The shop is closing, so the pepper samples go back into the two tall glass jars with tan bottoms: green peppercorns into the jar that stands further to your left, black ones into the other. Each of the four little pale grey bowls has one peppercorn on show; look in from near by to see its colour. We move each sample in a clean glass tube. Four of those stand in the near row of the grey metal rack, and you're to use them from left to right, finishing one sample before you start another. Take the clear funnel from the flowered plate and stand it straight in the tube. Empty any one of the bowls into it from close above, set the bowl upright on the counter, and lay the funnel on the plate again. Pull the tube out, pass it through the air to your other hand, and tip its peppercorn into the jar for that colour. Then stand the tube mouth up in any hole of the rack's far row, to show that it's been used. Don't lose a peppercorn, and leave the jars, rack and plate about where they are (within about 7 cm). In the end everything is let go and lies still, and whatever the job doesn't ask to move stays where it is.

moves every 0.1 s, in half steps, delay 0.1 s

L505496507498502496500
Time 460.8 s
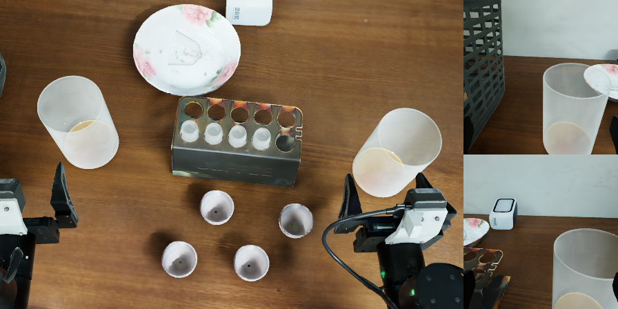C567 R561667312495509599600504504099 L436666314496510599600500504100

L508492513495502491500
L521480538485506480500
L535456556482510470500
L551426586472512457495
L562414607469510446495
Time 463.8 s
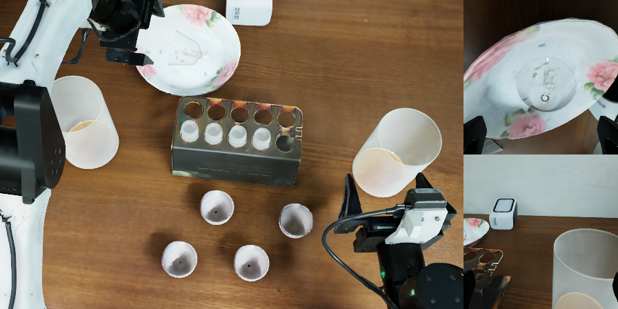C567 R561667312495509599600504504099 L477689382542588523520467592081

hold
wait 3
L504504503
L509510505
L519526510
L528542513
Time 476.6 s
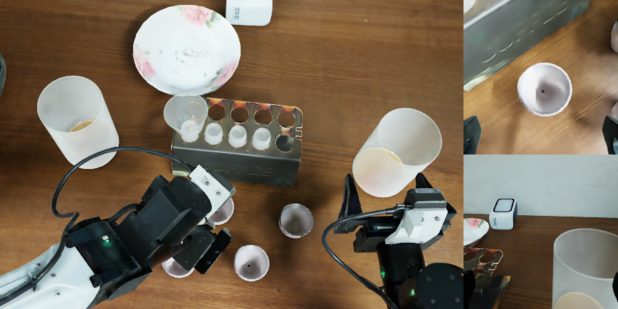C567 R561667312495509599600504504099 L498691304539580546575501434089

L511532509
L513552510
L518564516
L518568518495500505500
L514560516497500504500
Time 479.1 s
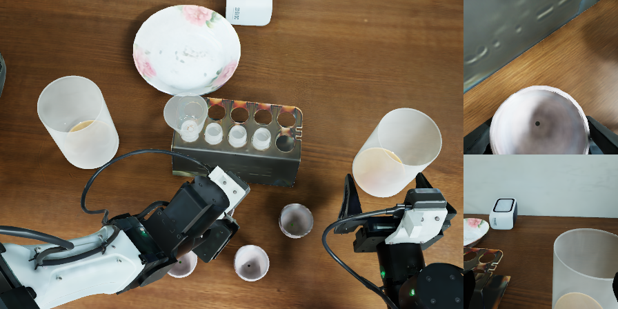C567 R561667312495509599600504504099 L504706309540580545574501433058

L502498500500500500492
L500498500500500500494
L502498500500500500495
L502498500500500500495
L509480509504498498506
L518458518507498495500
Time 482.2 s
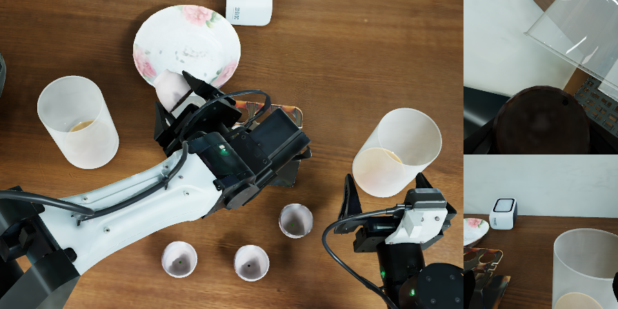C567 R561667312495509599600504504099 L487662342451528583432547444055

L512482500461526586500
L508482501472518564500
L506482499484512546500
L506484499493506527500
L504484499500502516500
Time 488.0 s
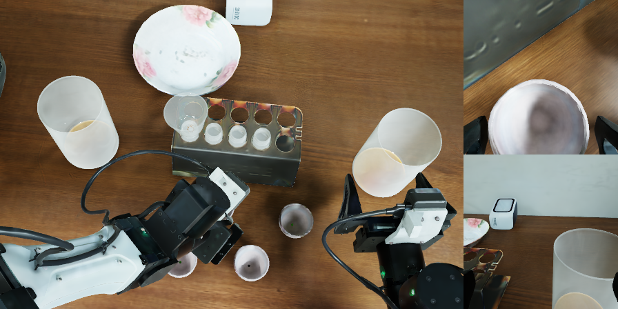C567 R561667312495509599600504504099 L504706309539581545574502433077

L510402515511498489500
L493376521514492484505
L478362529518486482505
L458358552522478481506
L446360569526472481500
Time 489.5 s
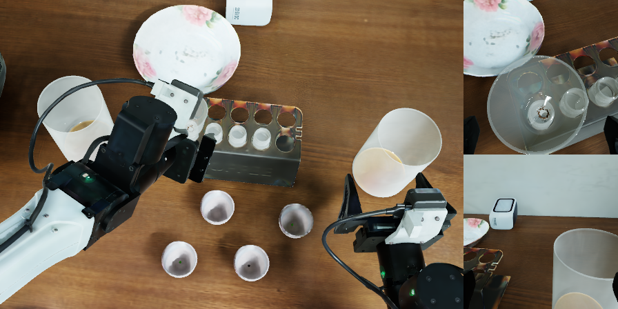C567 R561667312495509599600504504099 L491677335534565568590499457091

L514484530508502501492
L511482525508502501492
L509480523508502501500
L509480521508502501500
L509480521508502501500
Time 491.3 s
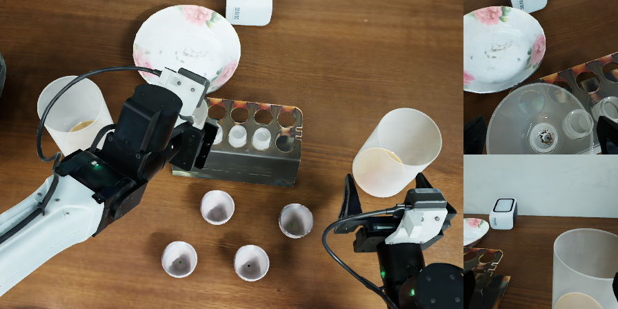C567 R561667312495509599600504504099 L493676340534563570590501456079

L500500500500500500492
L500500500500500500492
L500500500500500500492
L500500500500500500492
L500500500500500500494
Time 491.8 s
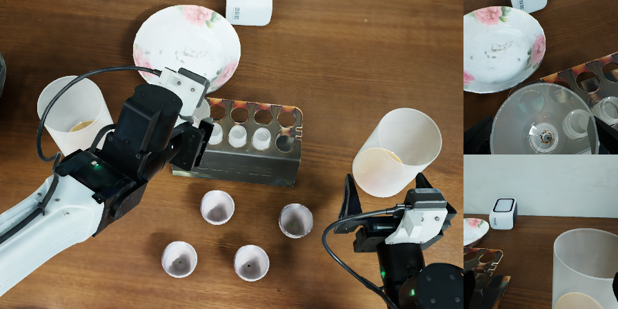C567 R561667312495509599600504504099 L493676340534563570590501456066

L500500500500500500495
L500500500500500500495
L502496502500500500506
L502490502
L502480502
L500474498
L500462498
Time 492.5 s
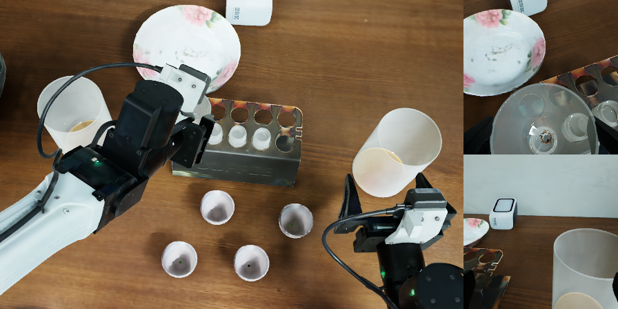C567 R561667312495509599600504504099 L493674340534563570590501456066

L499448496
L500432498503498496500
L500420498505498493500
L498420514500490486500
L494428529493480479500
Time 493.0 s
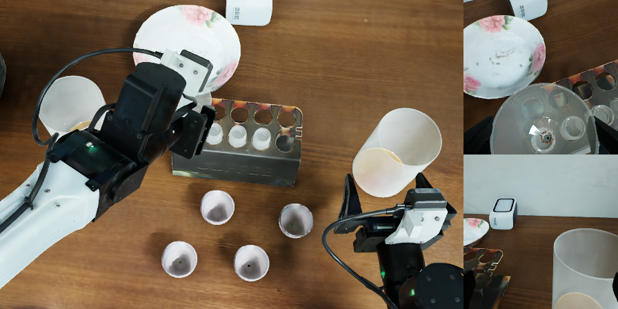C567 R561667312495509599600504504099 L493667341533565568590501456066

L488460560475460463500
L484498583457444449500
L482548595439428435500
L484568597432416424500
L488578592429408418500
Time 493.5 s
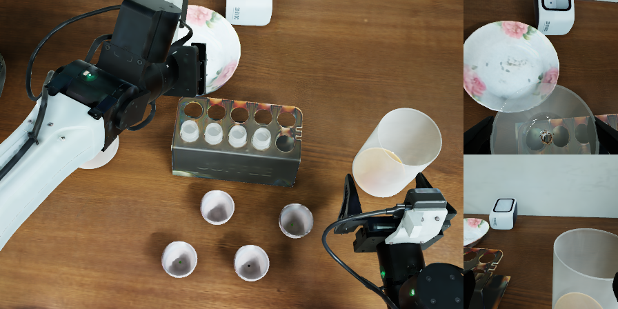C567 R561667312495509599600504504099 L490663357527572564596474488066

L491582586427402417500
L494588577427398421500
L495592573426396423500
L496596563426396429500
L497598557429398433500
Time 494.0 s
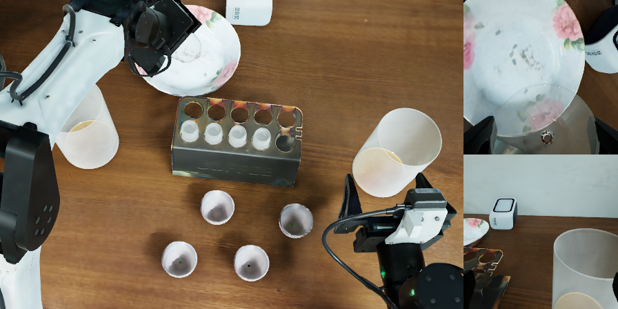C567 R561667312495509599600504504099 L486682377527586544562449560066

L499592542436408444500
L502586530442418453500
L502570516455440465500
L503560508469456476500
L502544498480474484500
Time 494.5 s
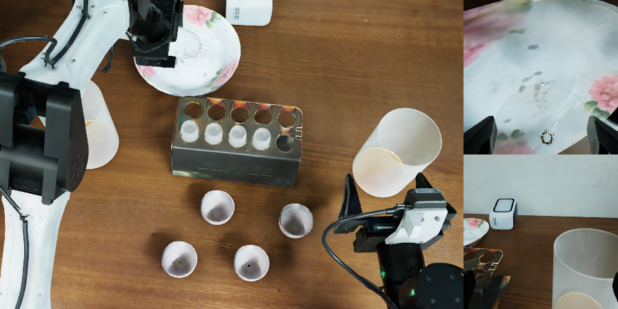C567 R561667312495509599600504504099 L485699386533590529510466594066

L501534496487484490500
L501522496491490493500
L499520492491492495500
L497520490492494497500
L496520488492496497500
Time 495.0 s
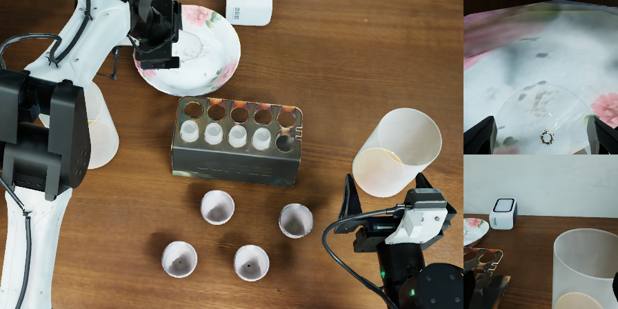C567 R561667312495509599600504504099 L485702387535589528502469595066

L496520488490496497500
L496522488490496497500
L496520488492496499500
L497514490494498499500
L499508492
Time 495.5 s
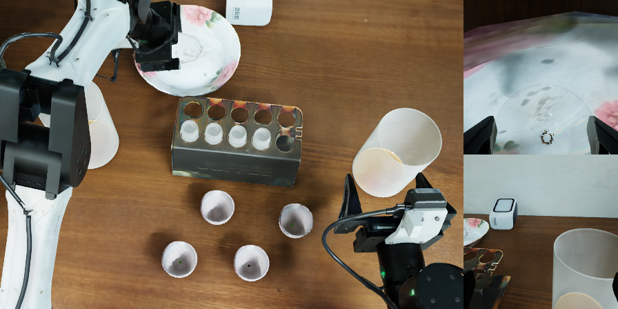C567 R561667312495509599600504504099 L485704386535590527500471596066

L499508492
L499508492
L497506494
L498504496
hold
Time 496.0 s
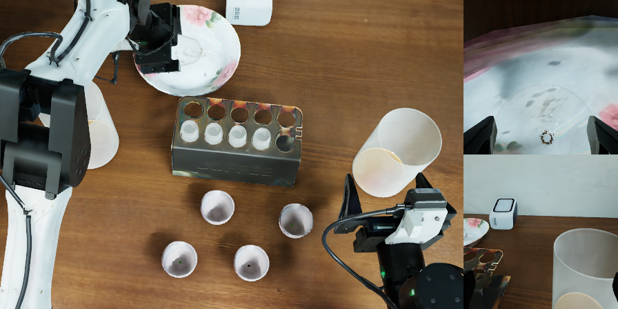C567 R561667312495509599600504504099 L485704386535590526499473596066

hold
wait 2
L500500500500500500519
L500500500500500500519
L500502500500500502511
hold
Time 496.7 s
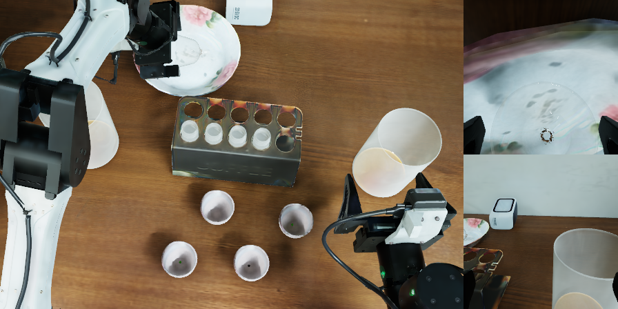C567 R561667312495509599600504504099 L485704386535590526499473596083

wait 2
L502492498
L502482498
L505458491506506501500
L507434489512514502500
L511402472529534506495
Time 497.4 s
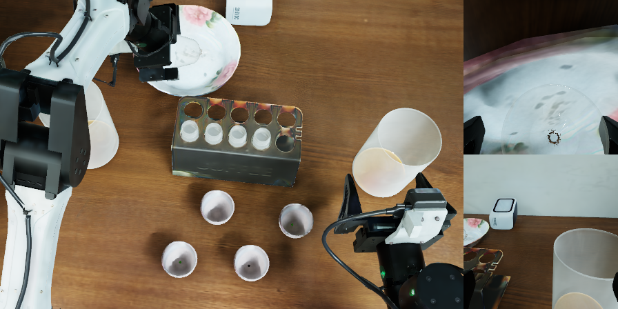C567 R561667312495509599600504504099 L484706383535591522500476597084

L515364462546554510495
L517338443567580516491
L521336429581598520493
L520360403590610525491
L520384391593614530493
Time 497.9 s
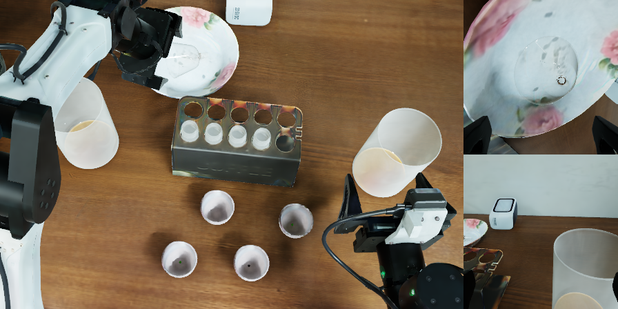C567 R561667312495509599600504504099 L484689372538586534535453581072

L515410383595614536491
L517422385600612538494
L518438389604608541492
L519448395606604543494
L518466409609598544491
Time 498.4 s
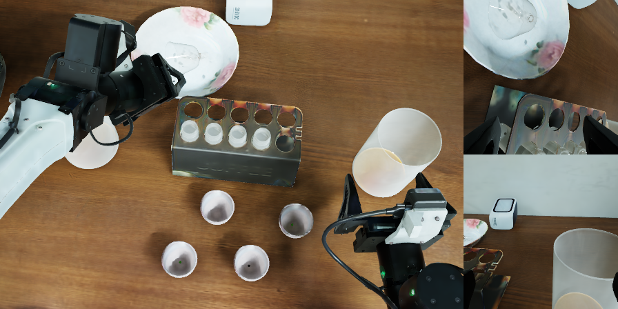C567 R561667312495509599600504504099 L484677349551569551578438507059

L518478419611592544494
L518494437604580543493
L517504447598570540495
L516502466581554532495
L513502476564542526500
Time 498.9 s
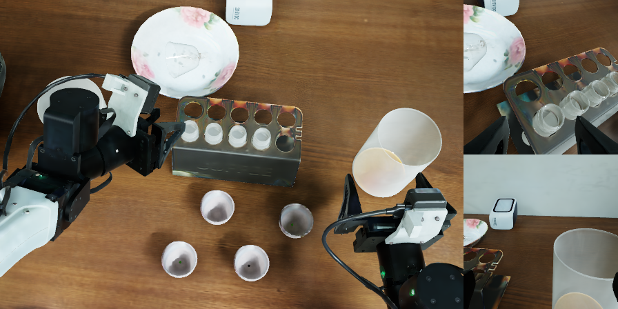C567 R561667312495509599600504504099 L486679337565547560575476438047

L511494489542528517500
L507498493526516511500
L505492495517510506500
L504486498512508502500
L504484499510506501500
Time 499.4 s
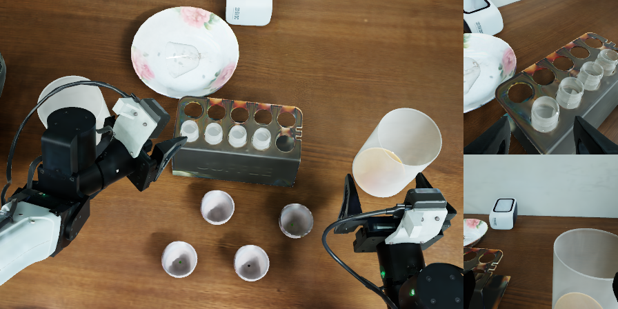C567 R561667312495509599600504504099 L487681335569541559567496425045

L504484499510504501500
L504486499508504499500
L502490500
L502492498
L500492500
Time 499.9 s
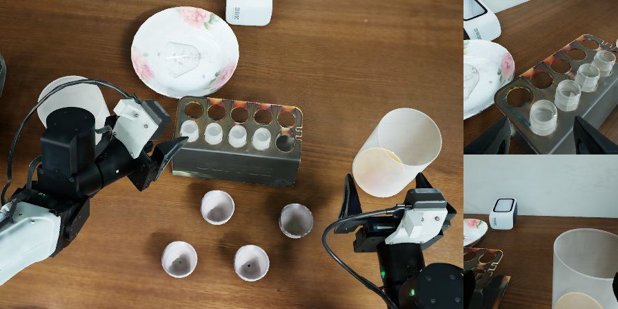C567 R561667312495509599600504504099 L488680335570540559565499424045

L500494500
L500494500
L500494500
L500494500
L500496500
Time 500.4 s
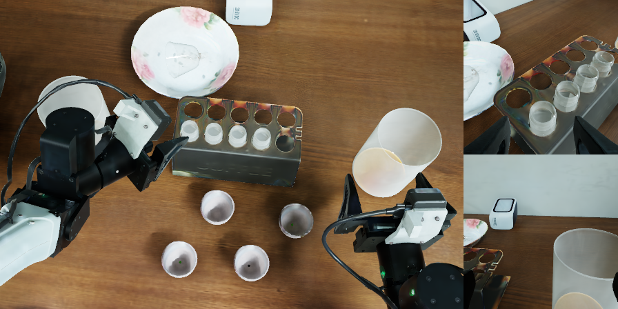C567 R561667312495509599600504504099 L488679334571539559564499423045

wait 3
L503502506
L507504511502498500500
L514514516
L518532518
L518542516492496503500
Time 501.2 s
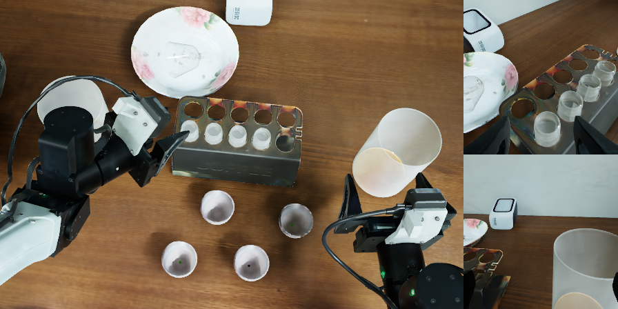C567 R561667312495509599600504504099 L488678336571536561564502423045

L518536514492496503500
L516528514494496501500
L514526516
L514526516
L514522514
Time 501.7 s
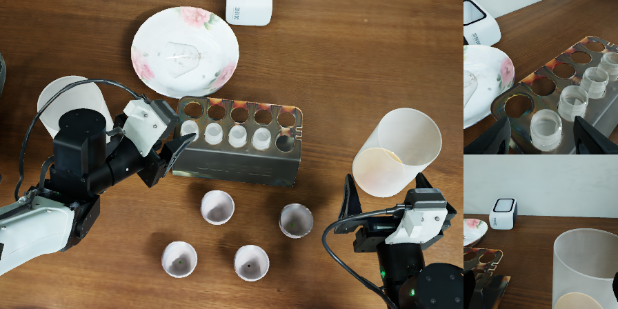C567 R561667312495509599600504504099 L491683337571537560564501424045

L514518512
L514516512
L512514513496498501493
L509512511496498501493
L509508511
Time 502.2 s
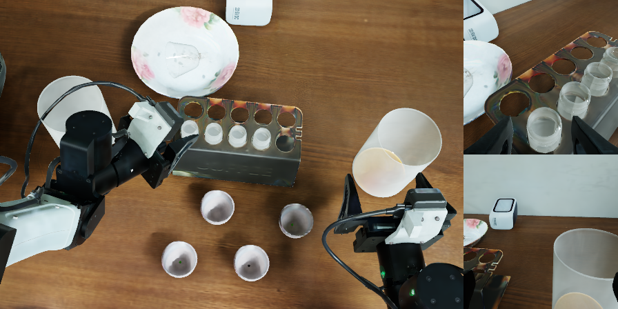C567 R561667312495509599600504504099 L492685338571537560564501424041

L509506511
L509506511
L509506511
L507502511
L503496510
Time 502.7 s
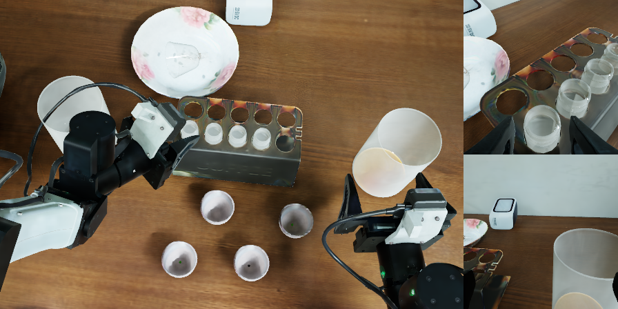C567 R561667312495509599600504504099 L492687338571539559565500424039

L501496508
L501496504
hold
hold
hold
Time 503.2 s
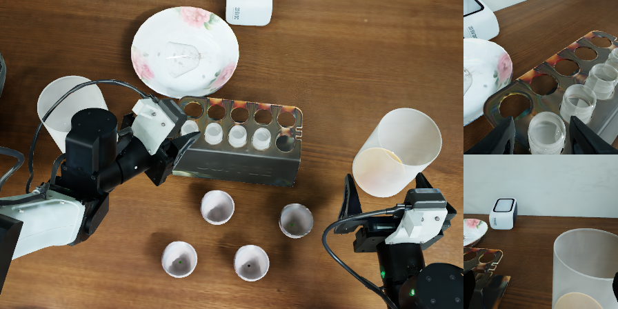C567 R561667312495509599600504504099 L493686339570538560565500424039

L502500500500500500495
L502500500500500500495
L500500500500500500492
L500500500500500500492
L500500500500500500492
L500500500500500500492
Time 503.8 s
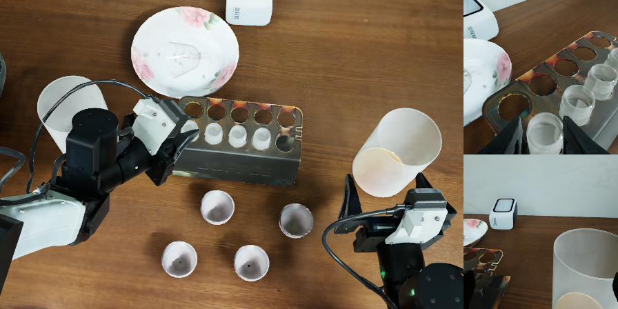C567 R561667312495509599600504504099 L493686339570538560565500424027

L498500500500500500492
L496500502500500500495
L496500502500500500495
hold
L500494502500500500506
L502490502
L502476502
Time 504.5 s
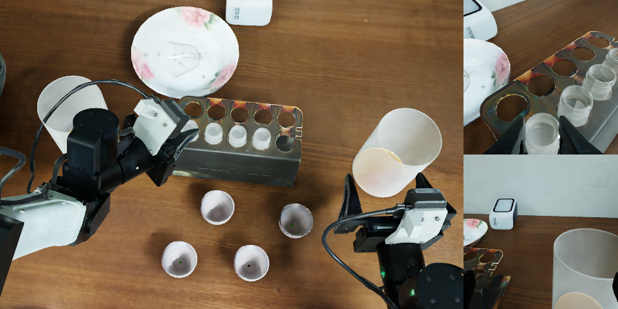C567 R561667312495509599600504504099 L493686339570539560565499424023

L500464500
R492498501497494494500 L498444500
R484496504494490489500 L498426500508500497500
R463488513484474472495 L500408502512500496500
R444472519479460460495 L500404502511500494500
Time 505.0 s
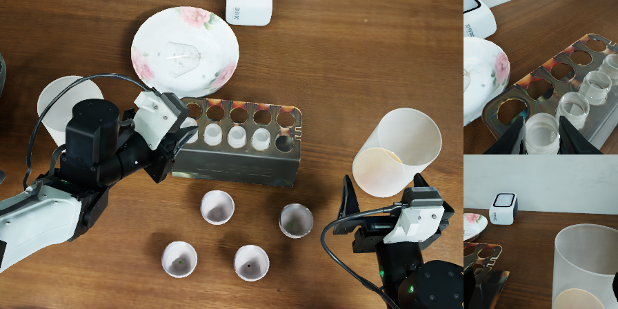C567 R560669312494514599600502506098 L493682339570542558565497424023

R414456533473434447492 L500404502511500494500
R393454544470416439492 L500404502510500497500
R372460557470394439492 L504402499510504497500
R359460565473380445492 L504398498511506494500
R350462572481370462492 L505406493513518494500
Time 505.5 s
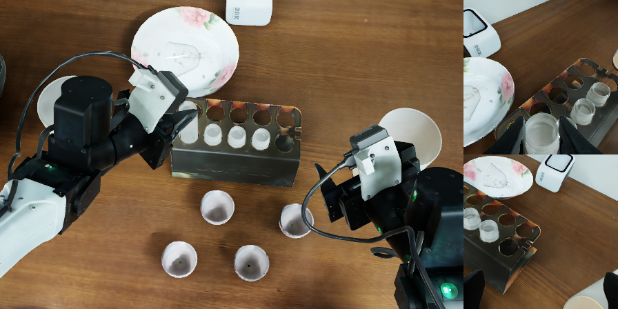C567 R545666321465550579585481550084 L493669339570542558565497424023

R344458575487364479492 L509414489513528494500
R345462568492364503492 L507430489514542496500
R343460565499368522492 L506440487516552496500
R357466549503384538492 L508452487516560496500
R368470537504400548492 L510466485514562496500
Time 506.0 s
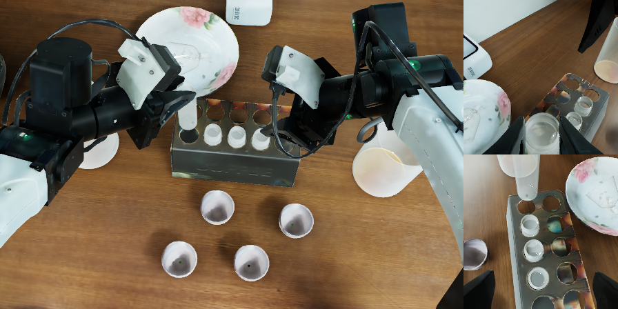C567 R519665336430570515520500598069 L493657340579541546552497415023

R400470521508430545492 L510468487514558496500
R423472516511452539492 L509464489515552494500
R454474502510472527492 L507466491517540492500
R470478502509484519492 L505470493515530492500
R480486499506492513494 L503478492511520493500
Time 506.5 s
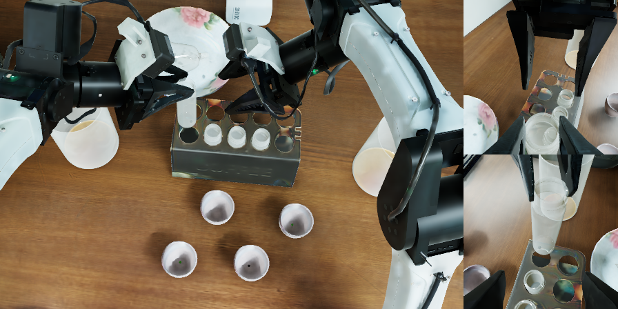C567 R505664341419556485484503599053 L493656340588542523528495404023

R484490498501494510500 L501480492511514493500
R485494496499494508500 L501484492507510493500
R485494496499496508500 L501486492505508493500
R486496498499496508500 L501486494505508493500
R492498497 L499488494503506496500
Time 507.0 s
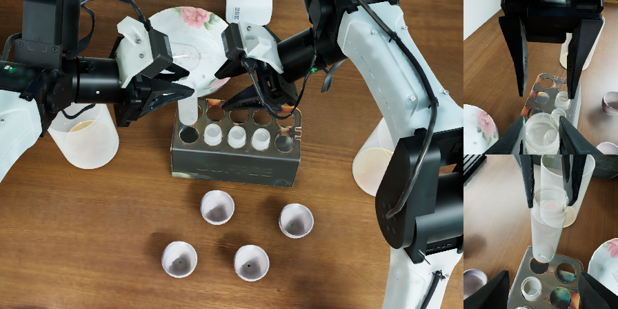C567 R504662341417554484481500598049 L494654339589540520522498403023

R496500499 L499492496
L502496498
hold
hold
hold
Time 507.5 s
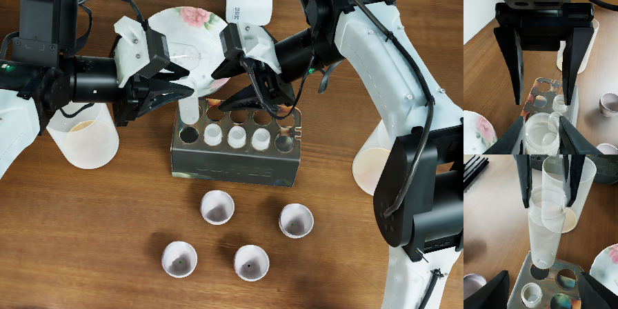C567 R503662340416551483480500598049 L494653339591538518520499402023

R496502499498502496500
R489504495496502497500
R475504493495502495500
R467504492495502493500
R473504491495504493500
R479502493495506493500
R485502496497506492500
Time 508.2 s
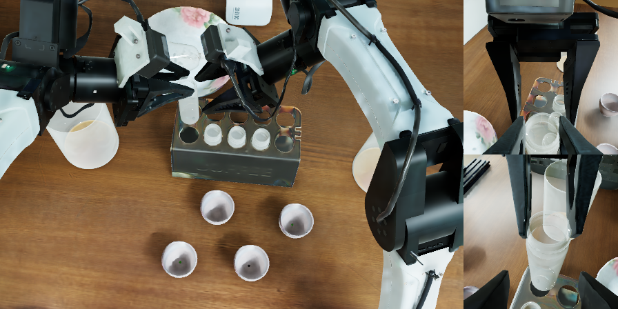C567 R496662340416552481478501598049 L494653339591538518520499402023

R489500491495506493500
R491500489497504492500
R493498491497504494500
R493496493501504494500
R491494493501504496500
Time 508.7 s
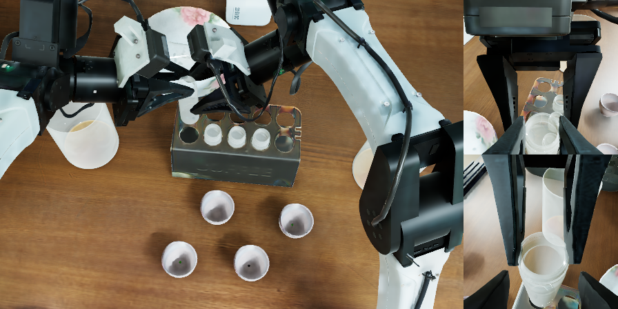C567 R493662339417552481479502598049 L494653339591538518520499402023

R497494492501504494490
R503496492499504494490
R507496493501504494495
R507494495
R507494493
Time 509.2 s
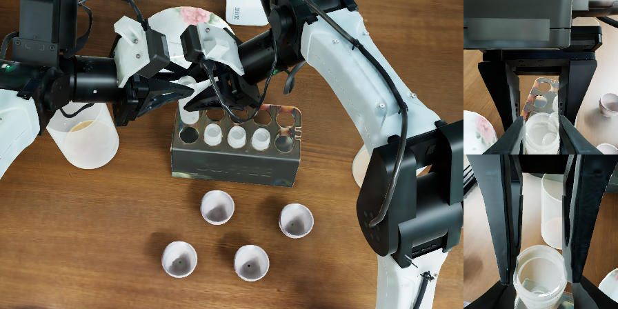C567 R491662339417552481479502598040 L494653339591538518520499402023

R507494493
R507494493
R503492496
R502496498
hold
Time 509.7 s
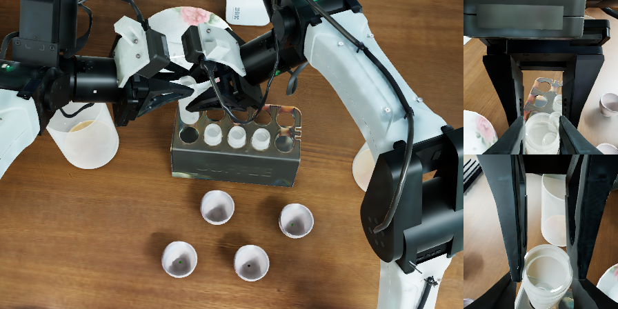C567 R492661338418554483480501598040 L494653339591538518520499402023

hold
hold
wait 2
R500500500500500502495
R500500500500500502495
R500500500498500500492
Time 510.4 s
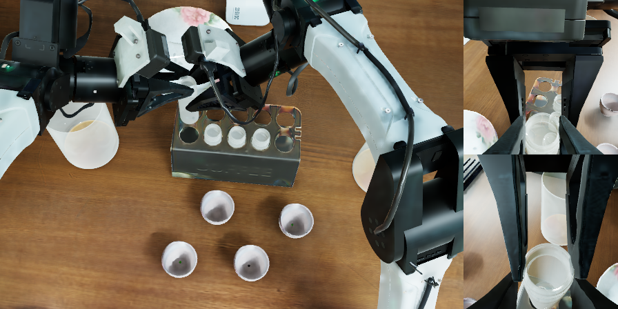C567 R492662338418555483481501598036 L494653339590538518520499402023

R500496500500500502492
R500496500500500502492
R500496500500500502492
R500496498498500502492
R500496498498500502495
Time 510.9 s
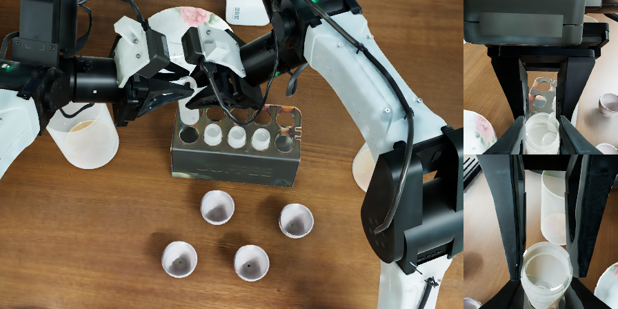C567 R492662339418555483481501598028 L494653339591538518520499402023

R500496498498500502506
hold
hold
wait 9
L498500500500500500524
L498500500500500500524
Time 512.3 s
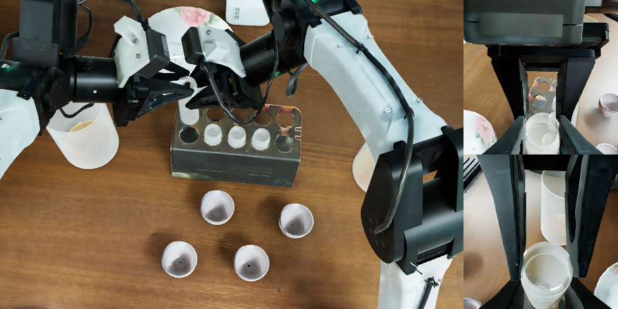C567 R492662338418554483481502598028 L494653339591538518520499402028

L500502498500500500513
R505506505503500496500
R505508505503500494500
R505508505503500494500 L499502496
R509506509503502496500 L494496497
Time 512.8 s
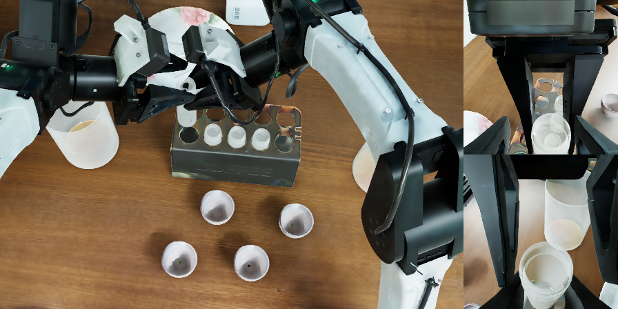C567 R491661337417552481480503598028 L494653339590538519520500402046

R515504510 L485492496
R539500507492512501500 L462484501497492504500
R566496508484524502500 L440474508497484508500
R601486499465546509500 L411480528489462522513
R620474491454562516500 L391488546484446534513
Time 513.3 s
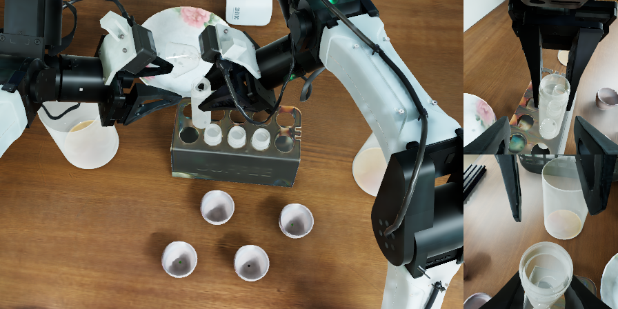C567 R499662338416552486489508599028 L487653339588543520527491404049

R636464474439574526500 L379510574476428547517
R643462465432580533500 L373536595466416553512
R644466461427582544500 L381562606461410555516
R642472459428582550500 L383588610457408554511
R642482457431580559500 L401586593464420547511
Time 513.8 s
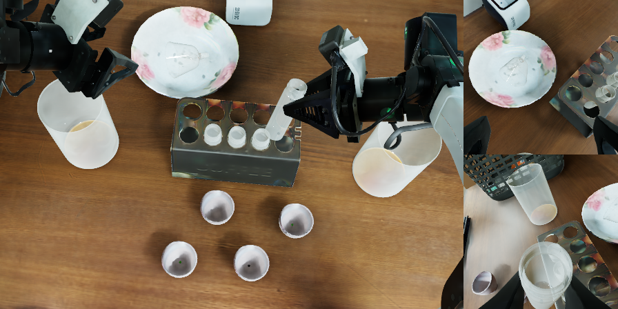C567 R530656333410538520536541584028 L466656355556571543567491426077

R642488457436578565500 L419566577473432542507
R635500464442570570500 L452538547483454528505
R625510470451564571500 L473520528490470519500
R596522480443550576500 L485512512493484511500
R570526483432538581500 L493508507497490506500
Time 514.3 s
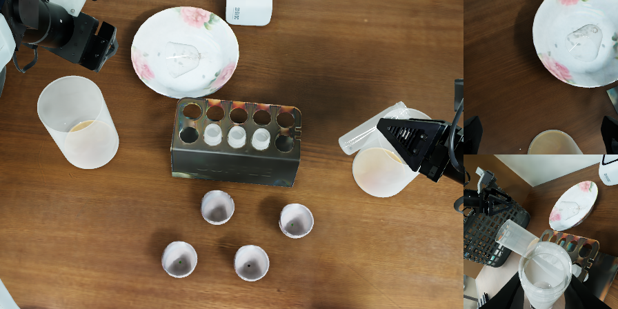C567 R561656326422519560549578540028 L454666367525586545588499453087

R537524493411528594500 L498510502496494502500
R522526501398522602500 L502510500
R513522506380520614500 L502510500
R513518510374520619500 L504510501
R518510514372520619500 L504510501
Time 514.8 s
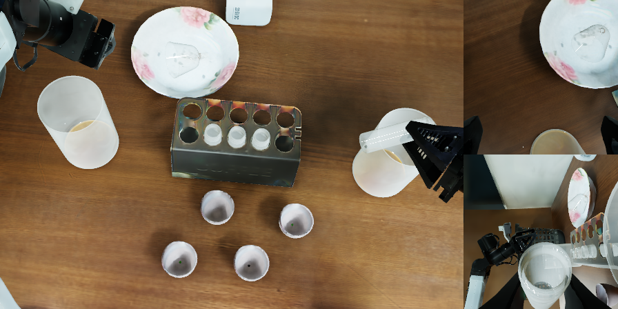C567 R568658325426512567502599483028 L454666367523586545589500455087

R520506516371520622500 L502506500
R525502521376520617500
R532492526385520610500
R529490524405516591500
R525494521423512574500
